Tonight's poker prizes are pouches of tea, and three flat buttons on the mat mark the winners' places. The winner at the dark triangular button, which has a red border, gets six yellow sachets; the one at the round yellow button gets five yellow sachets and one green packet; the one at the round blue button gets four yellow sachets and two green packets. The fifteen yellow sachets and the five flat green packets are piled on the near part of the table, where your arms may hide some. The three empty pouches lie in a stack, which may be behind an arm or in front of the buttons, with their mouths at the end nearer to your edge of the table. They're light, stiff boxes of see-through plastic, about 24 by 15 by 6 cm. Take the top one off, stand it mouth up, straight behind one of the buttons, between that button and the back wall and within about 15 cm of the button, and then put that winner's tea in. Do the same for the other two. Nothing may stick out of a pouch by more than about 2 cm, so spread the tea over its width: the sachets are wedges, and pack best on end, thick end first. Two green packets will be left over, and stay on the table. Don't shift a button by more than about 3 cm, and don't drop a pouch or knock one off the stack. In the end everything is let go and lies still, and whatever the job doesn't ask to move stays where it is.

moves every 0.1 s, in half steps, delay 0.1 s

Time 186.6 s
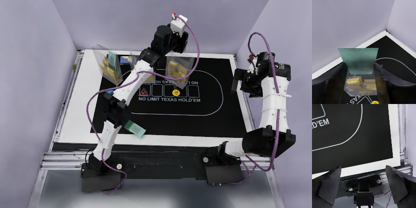C561 R604671366510592539598499479086 L533642419562511577578499437050

L492518519515500496490
L490516516518500493490
L483502511519500492490
L478482505521500491490
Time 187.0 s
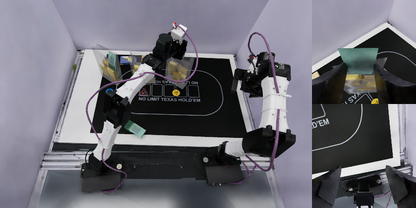C561 R604671366510592539598499479086 L534660422562518576578498437050

L473460504522500489490
L470452504522500489490
L468452505521500491490
L468460505518500493490
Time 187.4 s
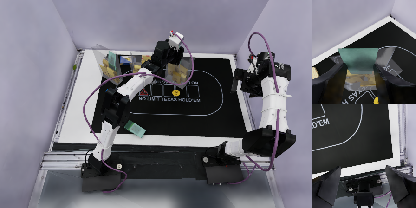C561 R604671366510592539598499479086 L531667422562517577578498437050

L477454503516500494526
L483450501515500496526
L489448499513500497522
L489448499513500497500
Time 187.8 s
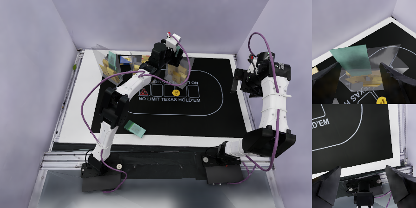C561 R604671366510592539598499479086 L529668423562515577578498437075

L489448499513500497500
L489448499513500497500
L489450499512500495500
L481430487509500498500
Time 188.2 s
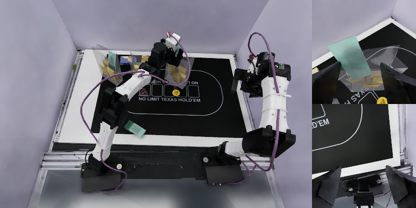C561 R604671366510592539598499479086 L529665422562513577578499437075

L476420474503498500500
L461406444506496498512
L450396417506496495512
L441432393509492492510
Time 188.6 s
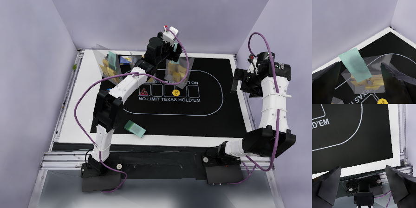C561 R604671366510592539598499479086 L523649415562506578578501437086

L439460385512490490500
L442508379508488491500
L448536380504488492500
L464544400498492494500
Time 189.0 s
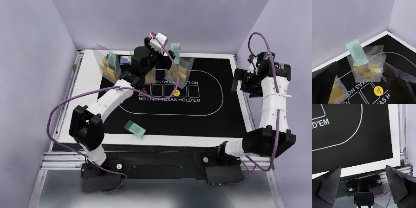C561 R604671366510592539598499479086 L511644394560499580580502440086

L475542422495494497500
L489526465495494497500
L501528492493496498500
L509532508492496499500
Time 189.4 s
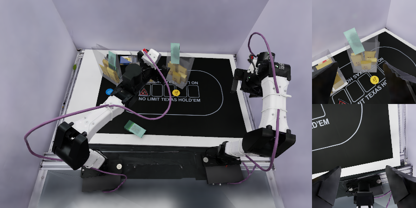C561 R604671366510592539598499479086 L506644383560496580580502440086

L512540511490496500500
L512542511488496502500
L512540511488496502500
L512538508488498502500
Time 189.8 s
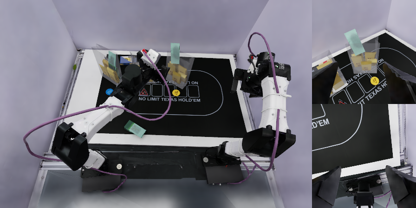C561 R604671366510592539598499479086 L506644383559496581581501441086

L510536510488498502500
L506530508491498502500
L504516505
L500506500
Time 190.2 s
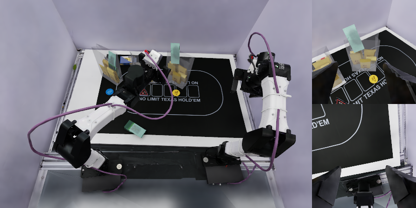C561 R604671366510592539598499479086 L508649384558499582582499442086

hold
hold
hold
hold
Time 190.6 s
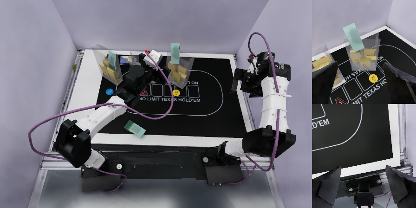C561 R604671366510592539598499479086 L508649384558500582582499442086

hold
hold
L500496500
L500494500
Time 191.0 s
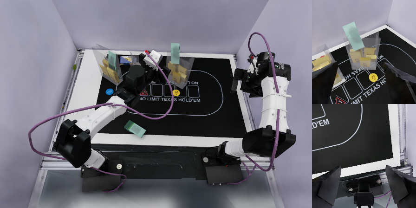C561 R604671366510592539598499479086 L508650384558501582582499442086

L500494500
L505506519495498497500
L509516536486494496500
L519528567477488491500
L529536588470484489500
L527540602467480488500
L521544607466478487500
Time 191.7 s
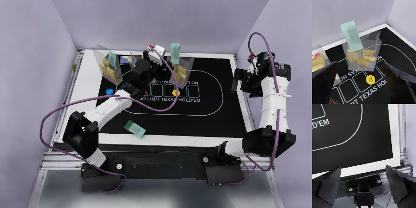C561 R604671366510592539598499479086 L514654394555508583584490446086

L518540607467476488500
L517540605469476487500
L520538603471478487500
L520540603474480488500
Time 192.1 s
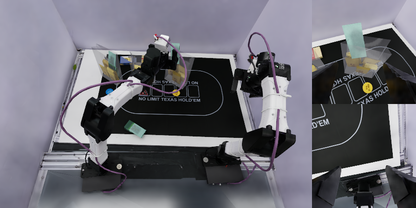C561 R604671366510592539598499479086 L520659410548517586587478456086

L518536594481484492500
L517532587486486493500
L511528566490490498500
L509520555493492498500
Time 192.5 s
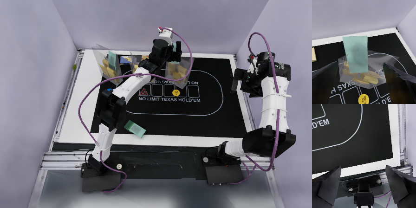C561 R604671366510592539598499479086 L525664423544521587588472462086

L504516546496494498500
L501514546497494500500
L500510544500494500500
L499508543502494499500
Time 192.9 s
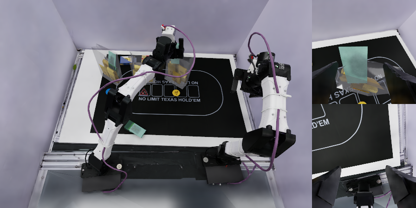C561 R604671366510592539598499479086 L528665429544521587588471463086

L493508532
L488506520
L484504516
L485500513
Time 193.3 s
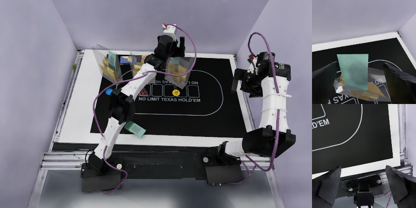C561 R604671366510592539598499479086 L529666431543521588588471463086

L486500511
L487500513
L487500513
L490502510
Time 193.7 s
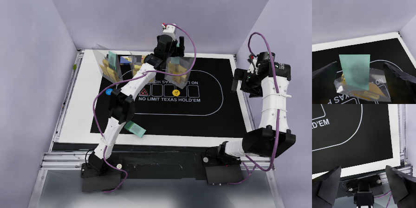C561 R604671366510592539598499479086 L528665432542521588589471464086

L495504504
hold
L503502497
L503502497
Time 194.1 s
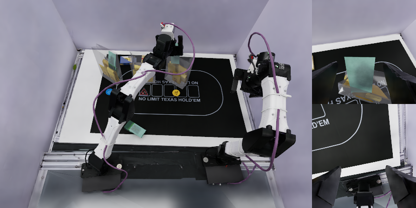C561 R604671366510592539598499479086 L527666433541521589589471465086

L503502497
L503502497
L503502497
L503502497
L503502497
L503502497
L503502497
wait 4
L500496500
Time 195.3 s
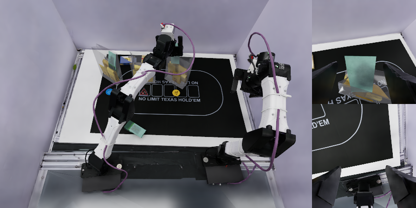C561 R604671366510592539598499479086 L527667433541522589589471466086

L500496500
L504492505504500499492
L506490511507500496492
L505490509507500496460
L503490510507498496460
L504492507506498498467
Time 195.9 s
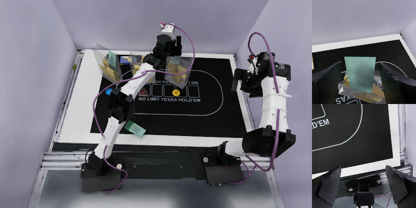C561 R604671366510592539598499479086 L527666434541520589589471465050

L504496507504498499487
L501498507504498499487
L501498507504498499487
L508472506519504498490
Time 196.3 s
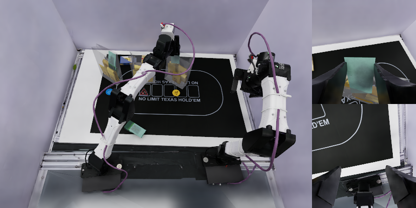C561 R604671366510592539598499479086 L527665434541519589589471465050

L512450505534510498490
L515442496547516500490
L514428483558520504490
L513418469560522507490
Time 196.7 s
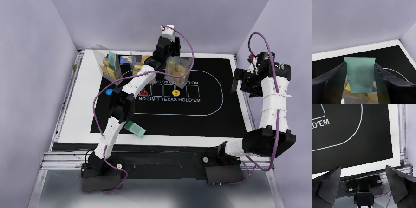C561 R604671366510592539598499479086 L528667436544506590588475459050

L514418460562524509490
L516430456559524508490
L517442452554524509490
L516462456540520511490
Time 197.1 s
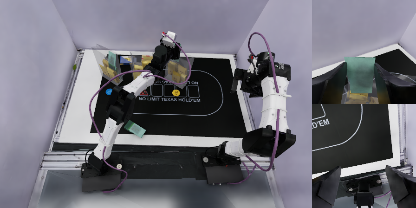C561 R604671366510592539598499479086 L529666433551489586585490448050

L515482462525516511490
L513482469515512509490
L514484473506510508490
L514484476502510506490
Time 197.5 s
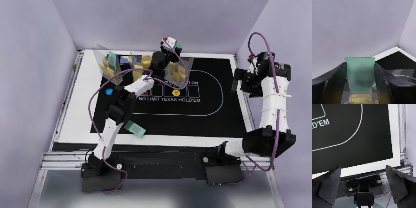C561 R604671366510592539598499479086 L530666431554481582583497445050

L512484477501510507490
L512484477499508506490
L511484478499508506490
L510484481499506506490
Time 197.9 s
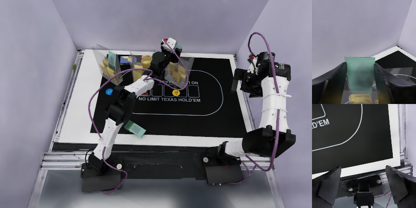C561 R604671366510592539598499479086 L530666430555481581582498443050

L507482486500506503490
L499482493
L493482501
L490482503
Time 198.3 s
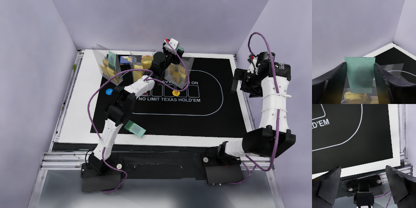C561 R604671366510592539598499479086 L532666427559484579580499440050

L493486504
L495492504
L495494504
L495494504
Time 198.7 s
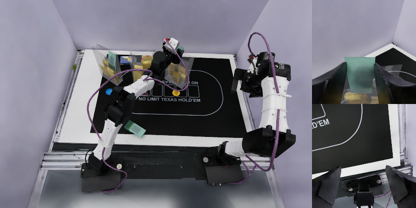C561 R604671366510592539598499479086 L532665427559483579580499440050

L495494504
L495494504
L495494504
L497494503
L497494503
L497494503
L497494503
L497494503
L498496501
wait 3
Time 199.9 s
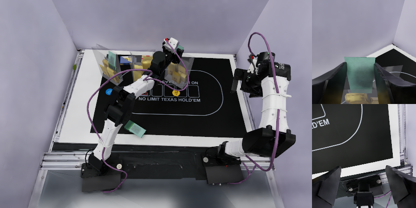C561 R604671366510592539598499479086 L532664427559482579580499440050

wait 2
L498500504503500503490
L498502507506500508490
L496508508506500508490
L498514510505500506490
L499514508
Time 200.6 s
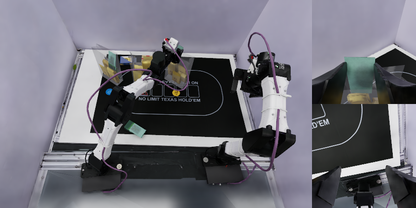C561 R604671366510592539598499479086 L531664428558481579581502441050

L502516506
L504518505500500503521
L507520505500502503521
L507520505498502504519
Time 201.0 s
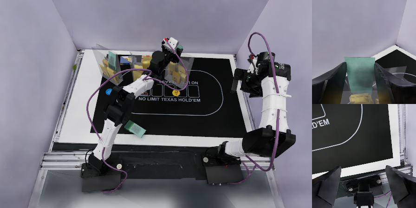C561 R604671366510592539598499479086 L531663428558480579581503442068

L507522505
L507524505
L505528503
L505530503495502504500
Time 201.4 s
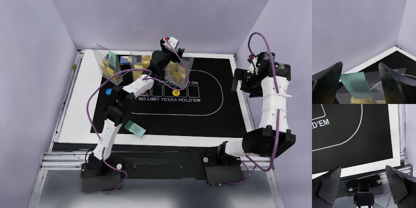C561 R604671366510592539598499479086 L531662428558479579581504441070

L504530505494500502500
L504528505
L503522503
L501508502
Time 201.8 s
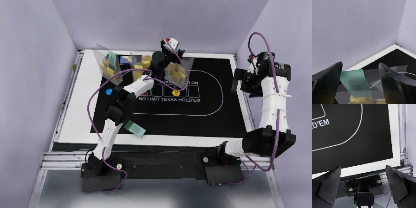C561 R604671366510592539598499479086 L531665429559481579581504441070

hold
hold
hold
L494522499475504505517
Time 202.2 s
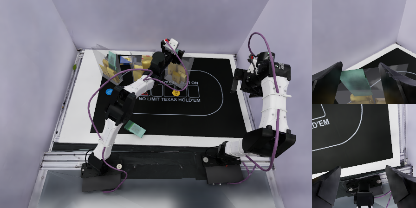C561 R604671366510592539598499479086 L531666429559481579581504441070

L490546500452506508517
L480544504440508506512
L471538503432508502500
L471516503449506498500
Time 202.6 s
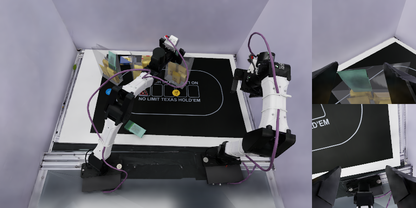C561 R604671366510592539598499479086 L530668431560497580579495439086

L477496503468504495500
L490498498483504496500
L502502490489504496500
L507506489492504496500
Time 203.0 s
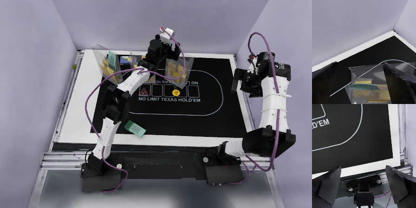C561 R604671366510592539598499479086 L526667433560506580580488441086

L506502492495504497500
L506498492495504497500
L505498493
L503496495
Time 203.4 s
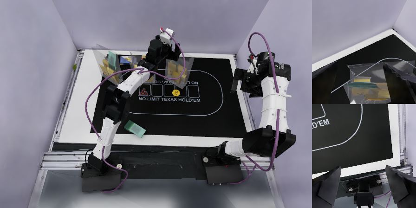C561 R604671366510592539598499479086 L526668433561508579579486440086

L502492496
L502492499
L502492499
L500492500
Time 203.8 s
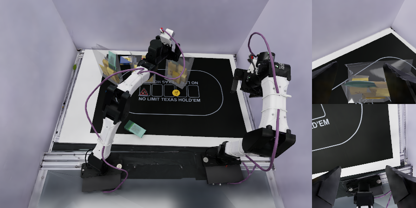C561 R604671366510592539598499479086 L527668432562508578578484440086

L500492500
L500494500
L500494500
hold
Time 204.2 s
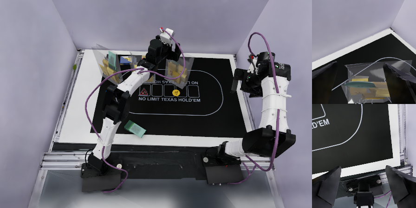C561 R604671366510592539598499479086 L527668432562508578578484440086

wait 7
L494484489
L488470479498498501500
L482442468
L477414459503498500500
L459388435511494501500
L444380414518490500500
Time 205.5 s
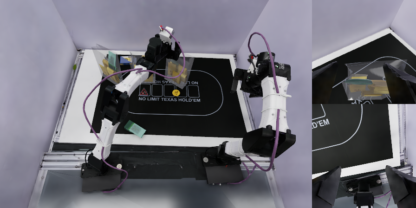C561 R604671366510592539598499479086 L525660429562508578578484440086

L427410392521486503500
L418428388528482506500
L417454384528482508500
L420474384527482511500
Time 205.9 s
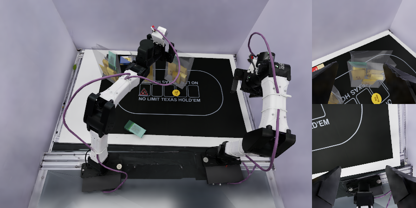C561 R604671366510592539598499479086 L513650410557505582582490444086

L437488404522486511500
L450494424516490510500
L471492462512494505500
L484502484507494505500
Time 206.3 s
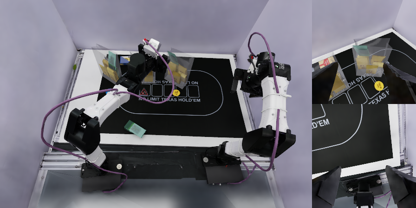C561 R604671366510592539598499479086 L505648396554501584584496446086

L492510496504496505500
L494514499504496505500
L496516498
L496516498
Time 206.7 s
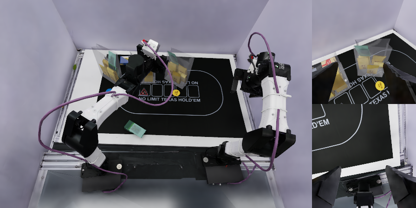C561 R604671366510592539598499479086 L505647396553500585585497447086

L496512498
hold
L497492500
L499494498
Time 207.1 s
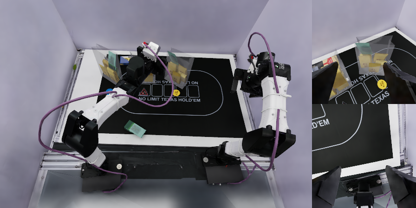C561 R604671366510592539598499479086 L505649396552500585585499448086

L499496498
hold
hold
hold
